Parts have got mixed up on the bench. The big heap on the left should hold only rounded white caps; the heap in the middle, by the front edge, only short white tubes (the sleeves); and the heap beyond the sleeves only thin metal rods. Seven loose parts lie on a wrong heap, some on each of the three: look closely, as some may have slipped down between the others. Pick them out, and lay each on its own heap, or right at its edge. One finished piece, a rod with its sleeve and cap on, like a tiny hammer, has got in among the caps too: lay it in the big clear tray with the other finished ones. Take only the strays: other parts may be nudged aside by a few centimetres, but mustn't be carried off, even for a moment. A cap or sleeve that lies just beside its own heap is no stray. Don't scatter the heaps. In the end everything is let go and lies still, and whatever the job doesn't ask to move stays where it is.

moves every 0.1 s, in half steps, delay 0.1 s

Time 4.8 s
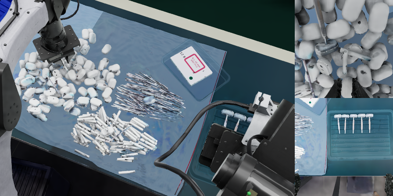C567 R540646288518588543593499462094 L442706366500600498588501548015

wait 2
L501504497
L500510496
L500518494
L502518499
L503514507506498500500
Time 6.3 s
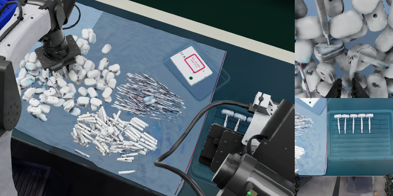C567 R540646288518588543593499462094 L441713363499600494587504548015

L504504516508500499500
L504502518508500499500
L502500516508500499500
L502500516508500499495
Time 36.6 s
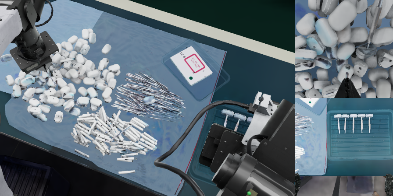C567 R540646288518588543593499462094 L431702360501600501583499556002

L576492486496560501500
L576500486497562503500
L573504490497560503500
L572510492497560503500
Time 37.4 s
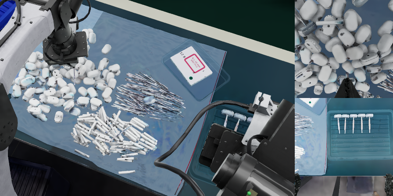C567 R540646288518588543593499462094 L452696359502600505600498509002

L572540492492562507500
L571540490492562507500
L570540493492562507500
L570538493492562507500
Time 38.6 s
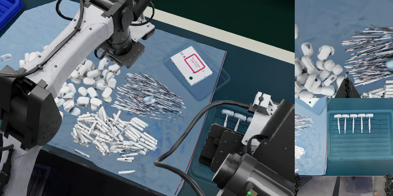C567 R540646288518588543593499462094 L486695359505600508573502432002

L571548484491564510500
L570554482492564512500
L568560481492564512500
L559574476490564512500
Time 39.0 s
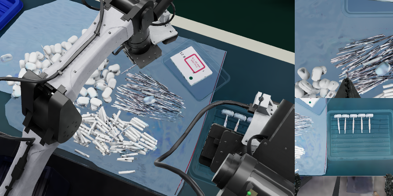C567 R540646288518588543593499462094 L497696360507599510552505415002

L553584476488564513500
L531578474488548513500
L519584476488540513500
L510584475487534511500
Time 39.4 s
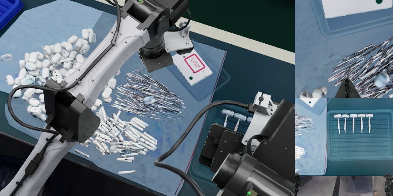C567 R540646288518588543593499462094 L503700360507599510534507406002

L511588479489530511500
L521570488495526504500
L537530508507522491500
L537520508509518490500
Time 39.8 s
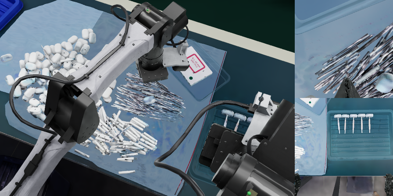C567 R540646288518588543593499462094 L500712356499600500525501403002

L528526500504514494500
L527526498504512494500
L527526498504512494500
L525526497504512494500
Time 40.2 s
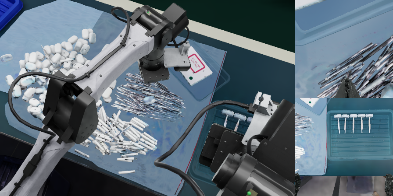C567 R540646288518588543593499462094 L501715357500600502523502403002

L527518498504512494500
L527510498504510494500
L527504498504510494500
L525504497504510494500
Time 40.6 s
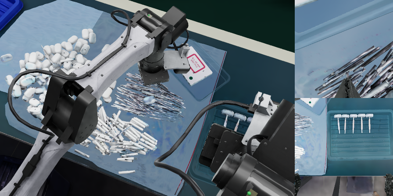C567 R540646288518588543593499462094 L501717357500600502523502403002

L525504497504510494500
L525504497504510494500
L519504495502510495500
L513504495501506497500
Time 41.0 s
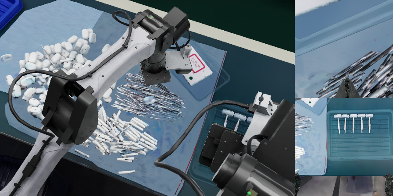C567 R540646288518588543593499462094 L503717357502600504521503402002

L506502498
hold
hold
hold
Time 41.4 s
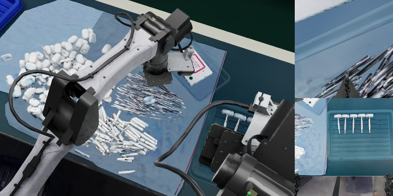C567 R540646288518588543593499462094 L504717357503600504518504402002

hold
L497502499498500501514
L497502499498500501509
hold
hold
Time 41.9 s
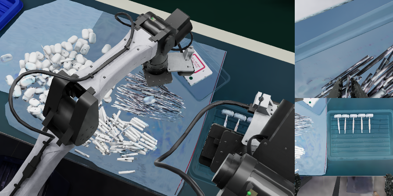C567 R540646288518588543593499462094 L504717357503600504518504402011

hold
hold
hold
L500478500
L500456500
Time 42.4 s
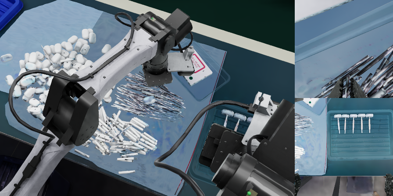C567 R540646288518588543593499462094 L505716357503600505518504402011

L494426483496500501520
L479426456486500509520
L460480423477500519511
L457522407474502522500
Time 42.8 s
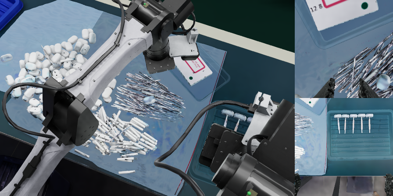C567 R540646288518588543593499462094 L506697358509599512519510402030

L460542406474500521500
L486512441491500505500
L506490476504496494500
L508498488506494493500
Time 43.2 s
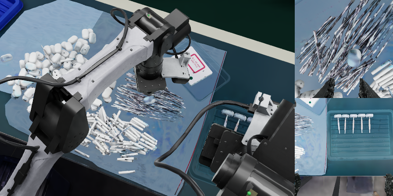C567 R540646288518588543593499462094 L498704344496600497515498401031

L510514492502494495500
L508526493
L508526493
L508522493
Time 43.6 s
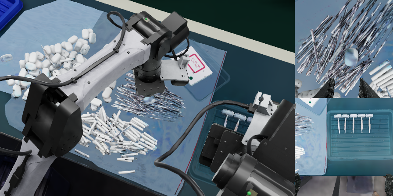C567 R540646288518588543593499462094 L498705343498600499515499401031

L508518493
L510514492
L511508494
L511504494
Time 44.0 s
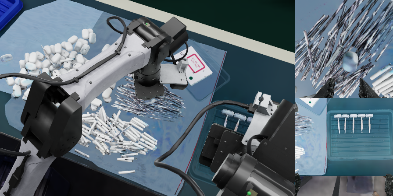C567 R540646288518588543593499462094 L498708343498600498515499401031

L509500495
L506500493
L506498493
L505498492
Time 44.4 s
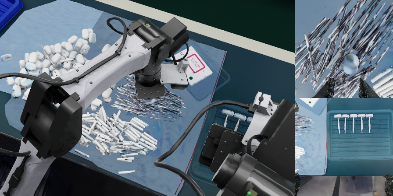C567 R540646288518588543593499462094 L498709343498600499516499401031

L504500494
L502500495
hold
hold
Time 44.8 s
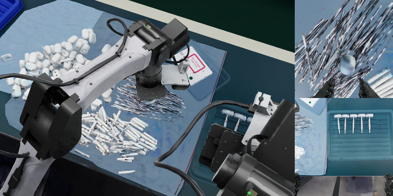C567 R540646288518588543593499462094 L499708342499600499517499402031

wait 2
L499506498499502503500
L499514496
L499520496499504503500
L499526496
L500524500
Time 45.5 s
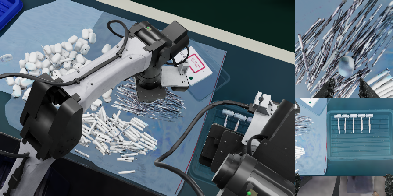C567 R540646288518588543593499462094 L499710341498600498517498402031

L501520502
L501520504
L501520504
L501518504
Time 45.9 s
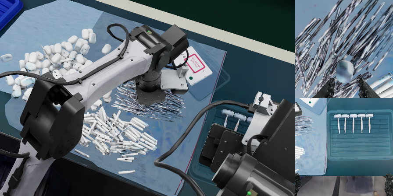C567 R540646288518588543593499462094 L499713341498600498517498402031

L501518502
L501518502
L501518502
L501514502
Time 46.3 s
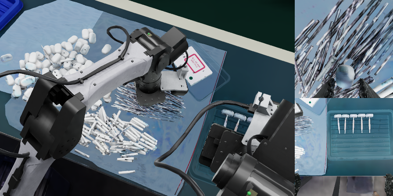C567 R540646288518588543593499462094 L499715341499600498517498402031

L501512502
L498510501
L498510501
L498510501501504502495
